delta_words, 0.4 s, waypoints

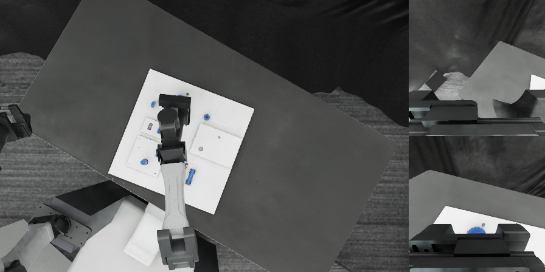R -82 1164 158, 9 58 81, 99 0 -11, 30. L -528 973 91, -10 67 73, 99 3 11, 74. Camera 1194, 0 100 5, 100 0 0

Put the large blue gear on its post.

R up 2 near 1 tipaway 0 open 16 L right 0 tipaway 0
